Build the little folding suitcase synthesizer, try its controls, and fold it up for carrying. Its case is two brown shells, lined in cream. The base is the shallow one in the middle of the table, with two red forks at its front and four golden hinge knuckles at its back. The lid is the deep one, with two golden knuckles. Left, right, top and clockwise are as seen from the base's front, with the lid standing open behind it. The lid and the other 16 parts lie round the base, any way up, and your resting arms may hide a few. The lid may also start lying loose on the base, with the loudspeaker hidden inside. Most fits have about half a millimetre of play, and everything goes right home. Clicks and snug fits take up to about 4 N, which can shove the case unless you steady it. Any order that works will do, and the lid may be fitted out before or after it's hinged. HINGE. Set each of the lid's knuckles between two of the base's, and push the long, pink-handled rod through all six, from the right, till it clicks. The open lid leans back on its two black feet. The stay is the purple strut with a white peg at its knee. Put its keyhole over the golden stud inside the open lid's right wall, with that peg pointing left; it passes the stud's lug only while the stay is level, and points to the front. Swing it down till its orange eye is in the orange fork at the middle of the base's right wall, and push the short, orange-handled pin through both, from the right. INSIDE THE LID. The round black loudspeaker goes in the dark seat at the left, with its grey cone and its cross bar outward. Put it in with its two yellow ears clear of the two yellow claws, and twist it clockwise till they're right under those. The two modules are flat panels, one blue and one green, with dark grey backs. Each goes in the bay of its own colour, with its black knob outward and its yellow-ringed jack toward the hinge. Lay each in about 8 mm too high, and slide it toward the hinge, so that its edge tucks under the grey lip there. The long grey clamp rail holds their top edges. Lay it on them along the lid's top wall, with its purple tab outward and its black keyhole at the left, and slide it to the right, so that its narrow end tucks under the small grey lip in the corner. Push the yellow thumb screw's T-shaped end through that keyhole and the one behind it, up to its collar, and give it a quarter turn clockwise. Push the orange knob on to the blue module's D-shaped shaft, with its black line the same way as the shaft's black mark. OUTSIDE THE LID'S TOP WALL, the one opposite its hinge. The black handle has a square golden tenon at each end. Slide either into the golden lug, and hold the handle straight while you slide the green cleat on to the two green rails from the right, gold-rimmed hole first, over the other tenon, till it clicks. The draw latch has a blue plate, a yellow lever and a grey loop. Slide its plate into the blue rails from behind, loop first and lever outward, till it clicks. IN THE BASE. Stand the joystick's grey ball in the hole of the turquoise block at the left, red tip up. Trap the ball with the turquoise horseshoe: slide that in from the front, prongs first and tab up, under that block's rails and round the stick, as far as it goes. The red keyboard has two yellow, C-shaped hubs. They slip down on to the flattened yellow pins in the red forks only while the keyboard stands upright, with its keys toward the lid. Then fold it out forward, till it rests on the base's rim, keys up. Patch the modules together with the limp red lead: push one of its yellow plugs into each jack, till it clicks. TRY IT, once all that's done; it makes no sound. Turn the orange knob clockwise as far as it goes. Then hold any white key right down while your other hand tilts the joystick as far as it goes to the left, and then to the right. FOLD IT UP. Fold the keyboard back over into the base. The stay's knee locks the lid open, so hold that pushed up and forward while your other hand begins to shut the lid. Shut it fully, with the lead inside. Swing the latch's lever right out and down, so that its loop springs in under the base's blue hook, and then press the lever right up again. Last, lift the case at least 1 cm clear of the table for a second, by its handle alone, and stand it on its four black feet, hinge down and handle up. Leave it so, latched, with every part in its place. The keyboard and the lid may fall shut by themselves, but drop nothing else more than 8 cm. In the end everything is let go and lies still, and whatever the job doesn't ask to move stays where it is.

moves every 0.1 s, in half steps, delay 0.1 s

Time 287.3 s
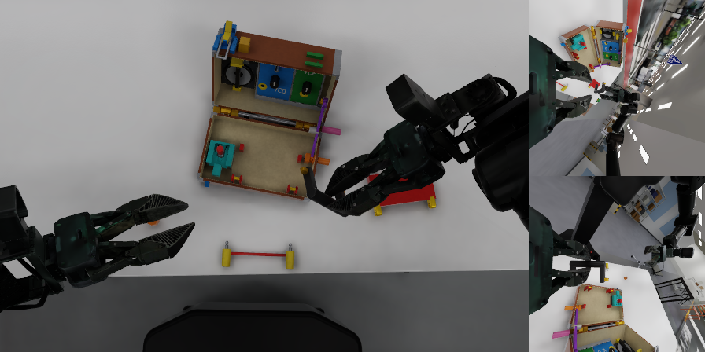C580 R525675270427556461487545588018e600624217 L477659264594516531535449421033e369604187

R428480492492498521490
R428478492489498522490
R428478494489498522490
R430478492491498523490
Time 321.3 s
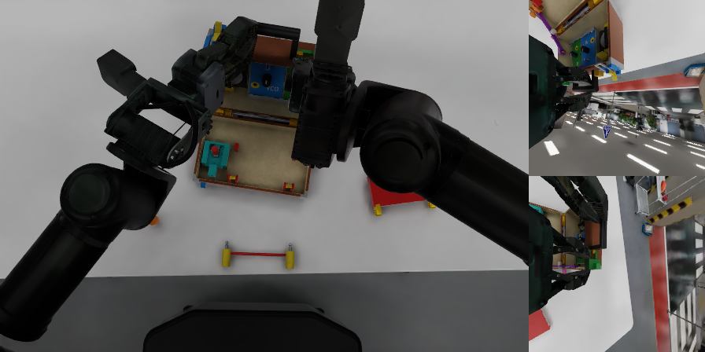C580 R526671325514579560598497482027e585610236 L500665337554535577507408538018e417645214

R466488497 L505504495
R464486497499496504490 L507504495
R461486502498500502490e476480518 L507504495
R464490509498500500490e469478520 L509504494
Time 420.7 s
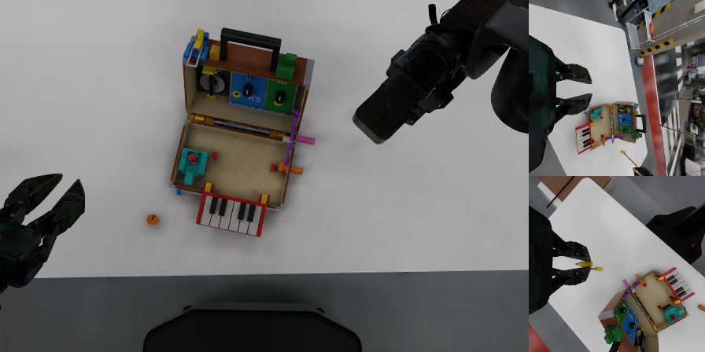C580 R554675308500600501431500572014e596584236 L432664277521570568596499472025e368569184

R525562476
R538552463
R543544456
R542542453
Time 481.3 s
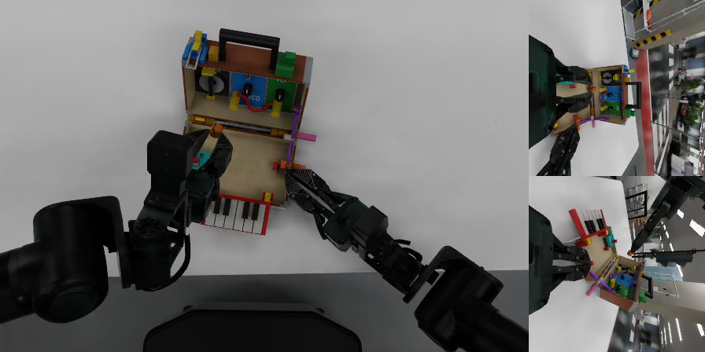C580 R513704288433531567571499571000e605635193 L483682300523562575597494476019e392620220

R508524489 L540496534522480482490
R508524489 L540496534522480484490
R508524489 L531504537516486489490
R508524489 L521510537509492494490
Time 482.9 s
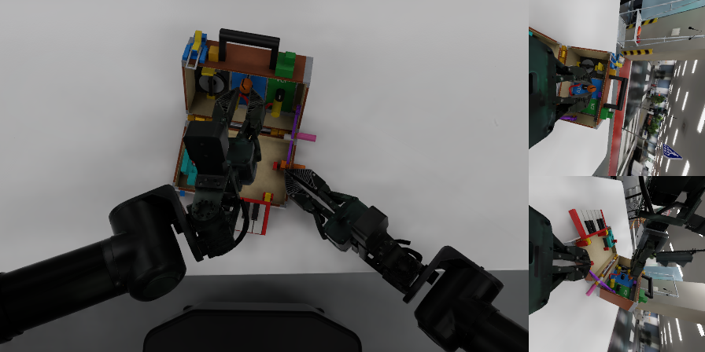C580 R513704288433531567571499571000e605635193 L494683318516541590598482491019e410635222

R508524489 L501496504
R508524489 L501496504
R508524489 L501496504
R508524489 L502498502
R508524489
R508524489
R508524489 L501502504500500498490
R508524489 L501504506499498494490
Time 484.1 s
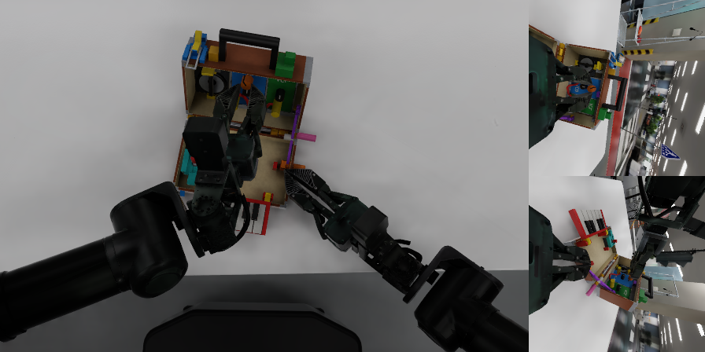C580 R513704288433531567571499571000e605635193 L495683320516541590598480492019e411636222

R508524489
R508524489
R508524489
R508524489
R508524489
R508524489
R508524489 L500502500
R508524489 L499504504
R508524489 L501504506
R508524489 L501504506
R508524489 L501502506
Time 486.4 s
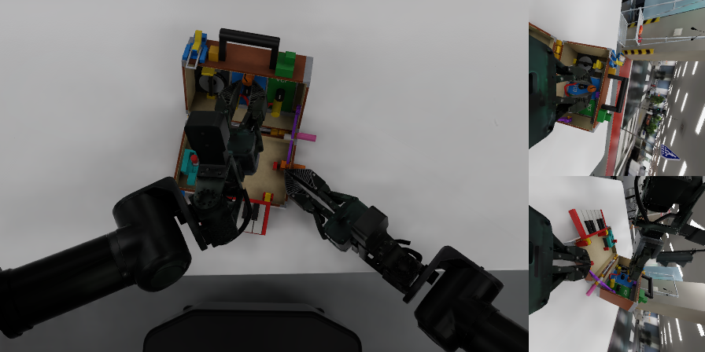C580 R513704288433531567571499571000e605635193 L495685322516541590597479492019e413636223

R508524489 L499502504
R508524489 L499502506
R510524490 L499502506
R508524489 L499502504
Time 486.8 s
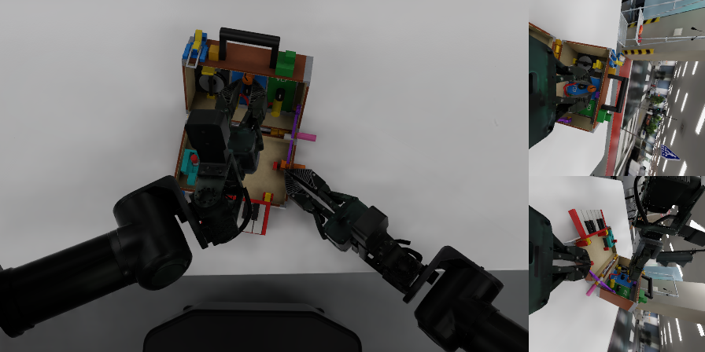C580 R513703288433531567571499571000e605635193 L495685323516541590597479492019e413636223

R508524489 L499502504
R508524489
R508524489
R508524489 L500502502
R508524489
R508524489 L498502500
R508524489
R508524489
R508524489
R508524489
R508524489
R508524489
R508524489
R508524489
R508524489
R508524489
R508524489
R508524489
R508524489
R508524489
R508524489 L500500500503506515490
R508524489 L500500500505514527490
R508524489 L500500500506516534490
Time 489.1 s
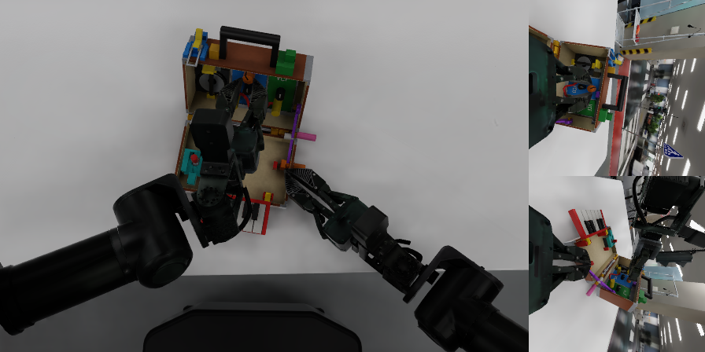C580 R513703288433530567571499571000e605635193 L495685323516540590598486489019e413635224

R508524489 L500500500506516534490
R508524489 L500500500506516534490
R508524489 L500500500506518534490
R508524489 L500500500506518534490
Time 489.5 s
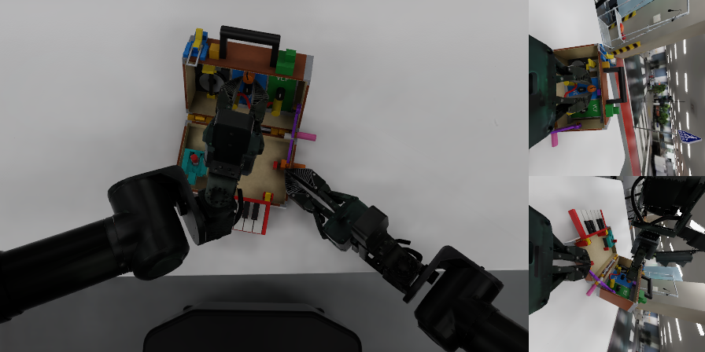C580 R513703288433530567571499571000e605635193 L495685323517541590596514476019e412629229

R508524489 L500500500506518534490
R508524489 L500500498505516536490
R508524489 L500500498505516536490e506484513
R508524489 L500500500508516534490e506486513
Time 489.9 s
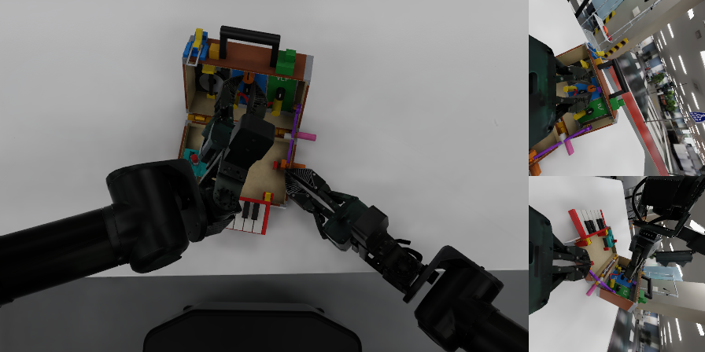C580 R513703288433530567571499571000e605635193 L495684323517541589586539466019e412624233

R508524489 L500500500506516532490
R508524489 L500500500506518534490
R508524489 L500500500505518536490
R508524489 L500500500505516536490
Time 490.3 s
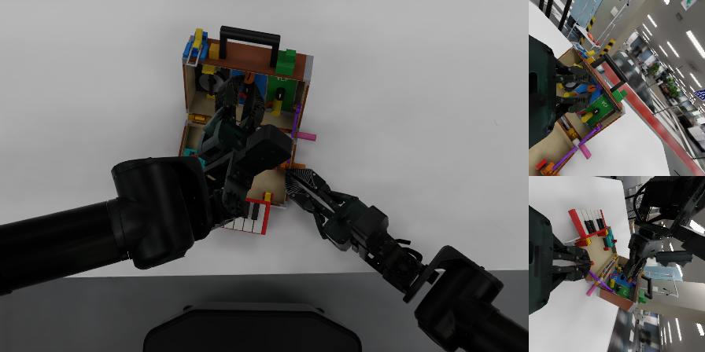C580 R513703288433531567571499571000e605635193 L495684323517542589570559459019e414620236

R508524489 L500500500506516534490
R508524489 L500502498504510519490
R508524489 L500502498501504506490
R508524489
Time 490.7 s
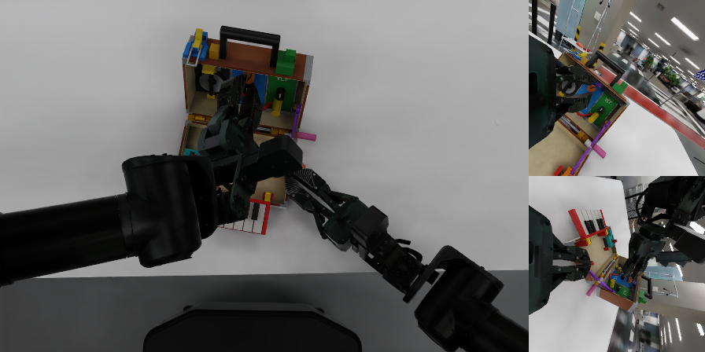C580 R513703288433531567571499571000e605635193 L495684324517542589557569456019e416617239

R508524489
R508524489
R508524489
R508524489
R508524489
R508524489 L500502500500500500514
R508524489 L500500500500500500505
R508524489
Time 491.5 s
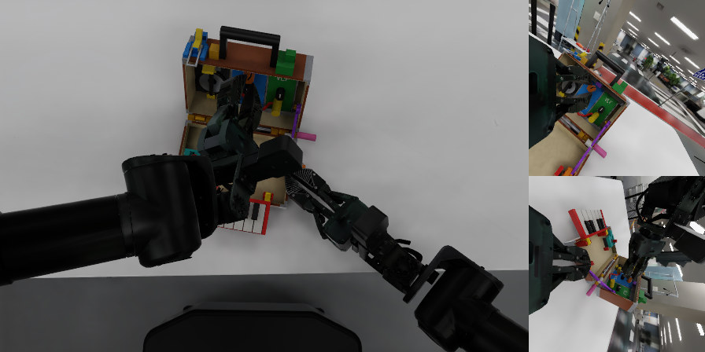C580 R513703288433531567571499571000e605635193 L495684323518542589557570456023e416617239

R508524489
R508524489
R508524489
R508524489 L501494496498494491500
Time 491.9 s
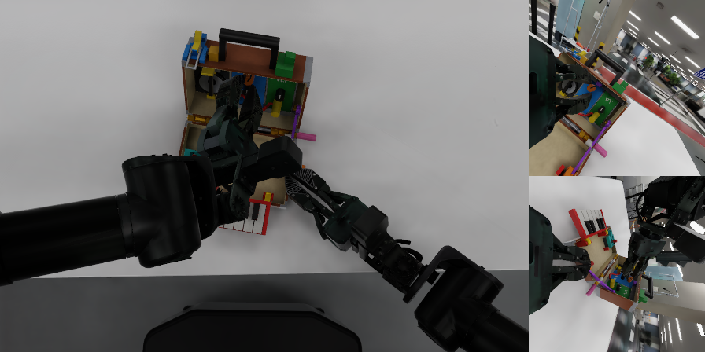C580 R513704288433531567571499571000e605635193 L495685323517543589557570456024e416617239

R508524489 L502490492495488483500
R508524489 L502494492495484473500
R508524489 L501498496494482466500
R508524489 L496504497492482466500
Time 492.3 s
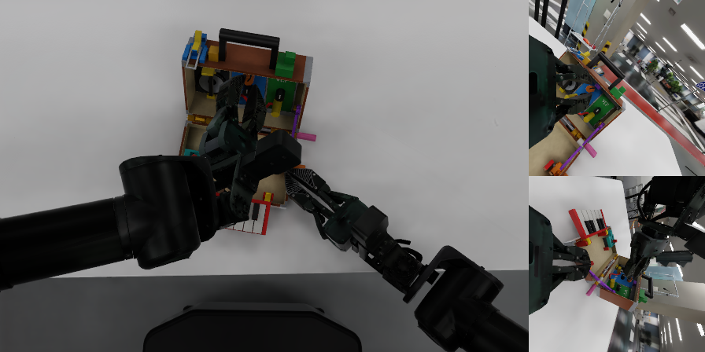C580 R513704288433531567571499571000e605635193 L495683322516543589570559459024e415619237

R508524489 L496502499494484466500
R508524489 L494502501494482466500
R508524489 L494506499492482466500
R508524489 L496504499494482466500
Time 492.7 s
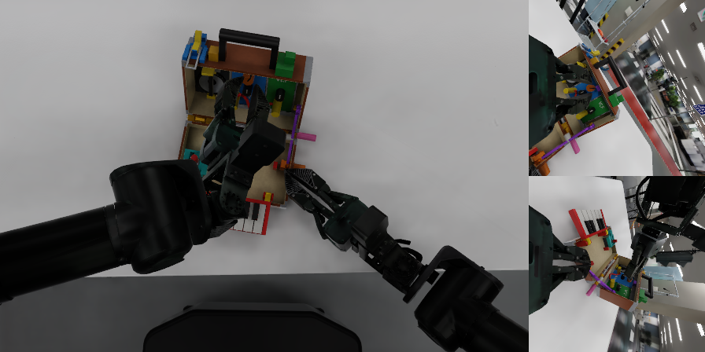C580 R513704288433531567571499571000e605635193 L496683322516542589588534467024e412625232

R508524489 L494506501494482468500
R508524489 L494506499492484466500
R508524489 L494504501492484466500e498536467
R508524489 L494504501492482466500e502538468
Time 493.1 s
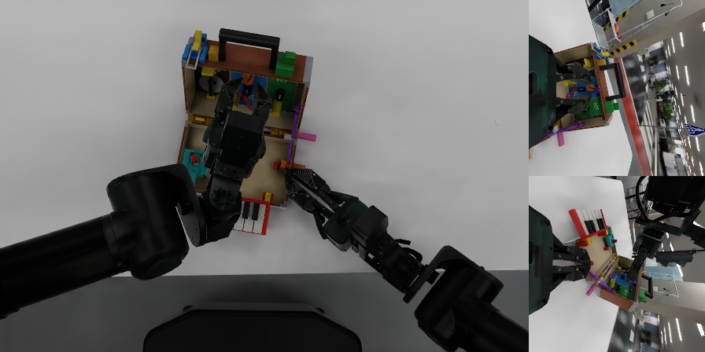C580 R513704288433531567571499571000e605635193 L496683322516542589596513476024e412630228

R508524489 L496504499492480466500
R508524489 L500504498494482466500
R508524489 L500504498494484466500
R508524489 L498506498492484466500
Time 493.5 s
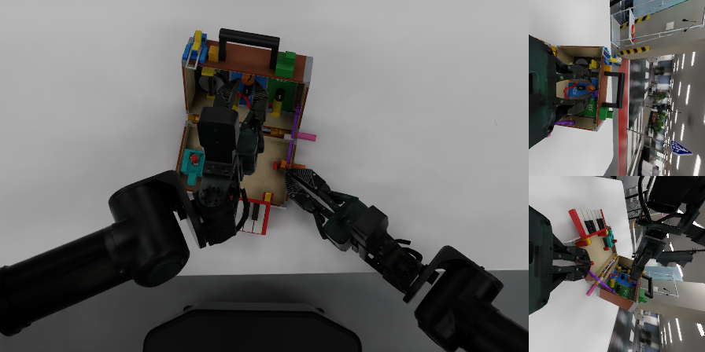C580 R513704288433531567571499571000e605635193 L495683322516542589598485490024e413637222

R508524489 L500504500492482466500
R508524489 L501506506495486473500
R508524489 L502510509496490479500
R508524489 L498508508498494489500
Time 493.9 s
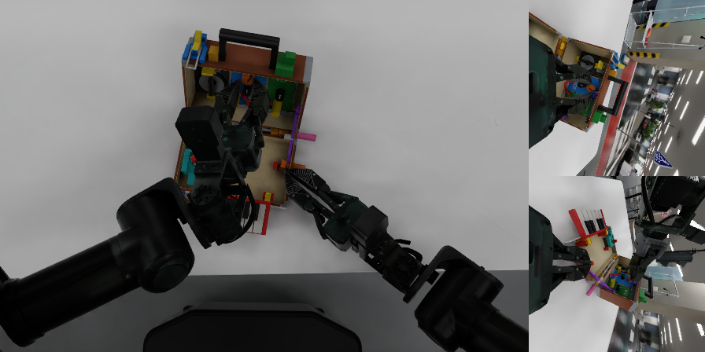C580 R513704288433531567571499571000e605635193 L495684323516542589594467499024e414640219

R508524489 L500502502499498496476
R508524489 L500500500500500498476
R508524489 L500500500500500500482
R508524489 L500500500500500500482
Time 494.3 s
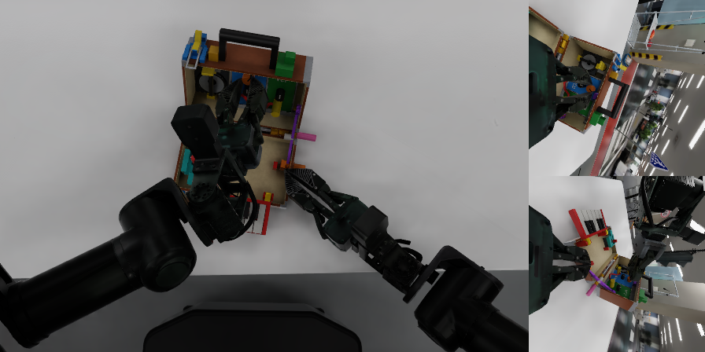C580 R513704288433531567571499571000e605635193 L495685323516543589593464501018e415641219

R508524489 L500500500500500500482
R508524489
R508524489
R508524489
R508524489
R508524489
R508524489
R508524489
R508524489
R508524489 L500500500502506513490
R508524489 L500500500505512527490
R508524489 L500500500506514532490
R508524489 L500500500506514532490
R508524489 L500500500506516532490
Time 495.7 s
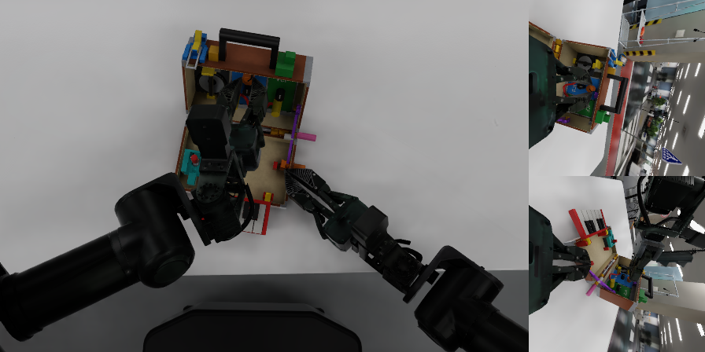C580 R513704288433531567571499571000e605635193 L495685323515542589598481493018e414638221

R508524489 L500500500504516531490
R508524489 L500500500504514531490
R508524489 L500500500506514532490
R508524489 L500500500506516534490
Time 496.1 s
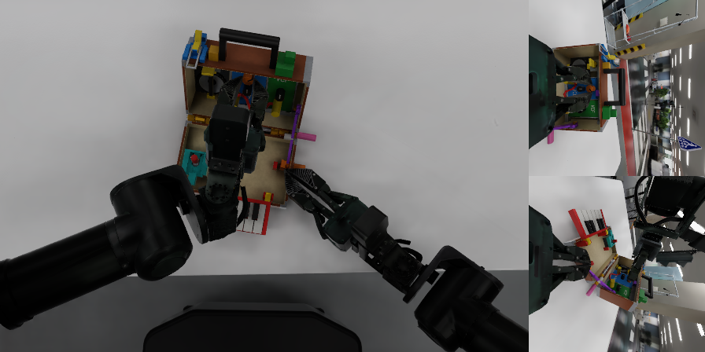C580 R513704288433531567571499571000e605635193 L495685324514542589598507481018e413633226

R508524489 L500500500506516534490
R508524489 L500500500506516532490e502486513
R508524489 L500500500506514532490e504488513
R508524489 L500500500504514531490
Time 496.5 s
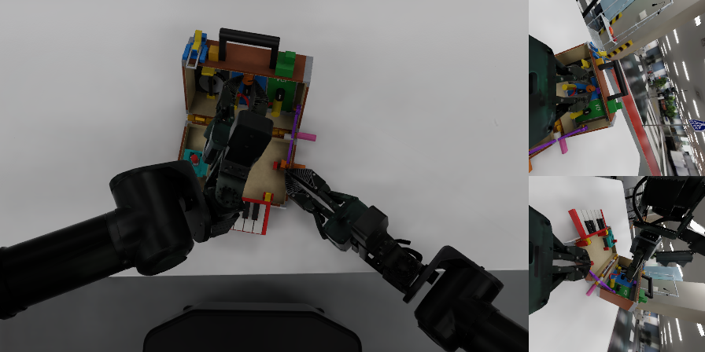C580 R513704288433531567571499571000e605635193 L495684324515542590592528472018e413630229

R508524489 L500500500506514532490
R508524489 L500500500506514532490
R508524489 L500500500506514532490
R508524489 L500500500506516532490
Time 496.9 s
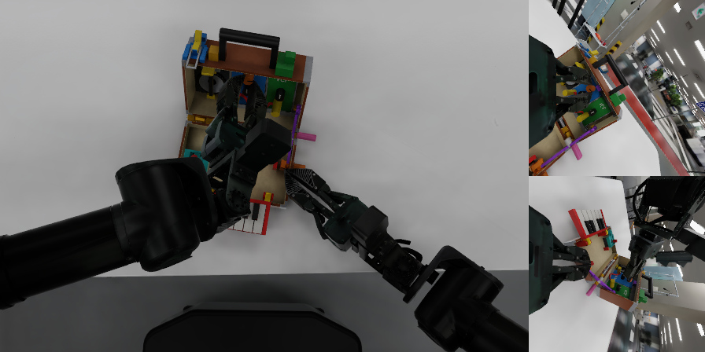C580 R513704288433531567571499571000e605635193 L495684324514542590580549465018e415626233

R508524489 L500500500504516533490
R508524489 L500500500504514533490
R508524489 L500500500506514532490
R508524489 L500502500504510519490
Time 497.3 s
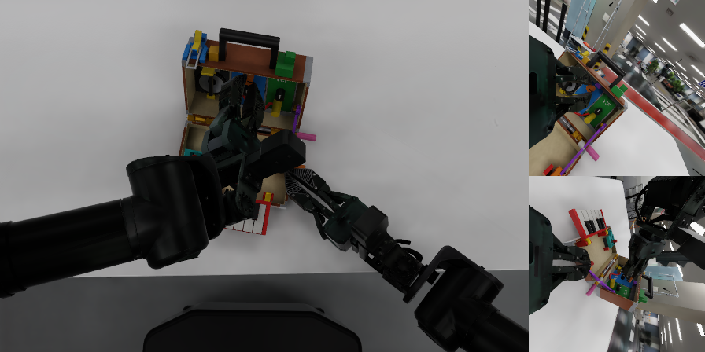C580 R513704288433531567571499571000e605635193 L495684324514542590560569459018e417622237

R508524489 L500502500501504506490
R508524489
R508524489
R508524489
R508524489
R508524489
R508524489
R508524489 L500500500500500500514
R508524489 L500500500500500500505
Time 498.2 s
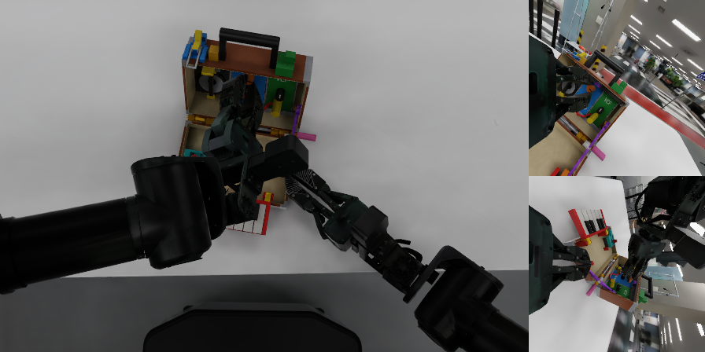C580 R513704288433531567571499571000e605635193 L495684324514542590557571458019e418620238

R508524489
R508524489
R508524489
R508524489
R508524489 L499496494501500496500
R508524489 L498494489500498490500
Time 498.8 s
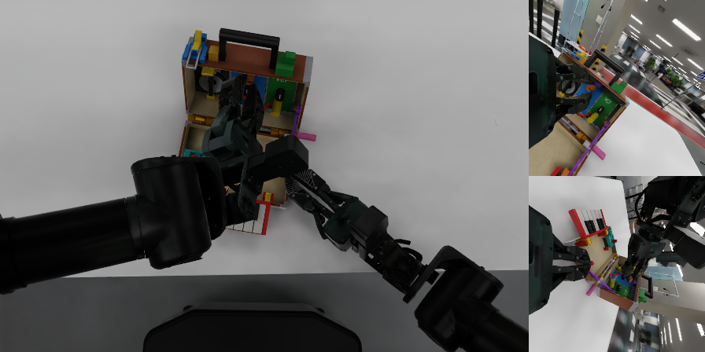C580 R513704288433531567571499571000e605635193 L495684323514541590557570458023e417621237

R508524489 L498496487500498490500
R508524489 L500498492498494481500
R508524489 L501500494494488470500
R508524489 L496502497494484466500
